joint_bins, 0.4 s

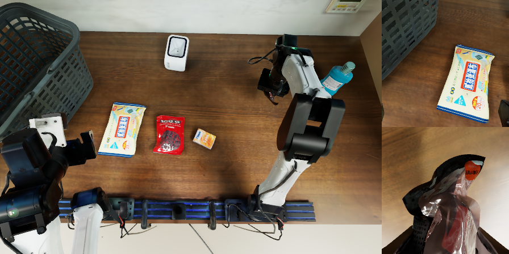R joints -8 115 90 -56 4 14, 418 -319 89, 17 -9 -98, -36 -93 2, 43. L joints 15 29 53 -66 4 3, 167 280 256, 73 14 -67, 19 -98 1, 95. Camera -29 -26 843, 37 -1 -93, 1 -100 1

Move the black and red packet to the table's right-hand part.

103 128 126 129 124 111 0 128 128 128 128 128 128 255
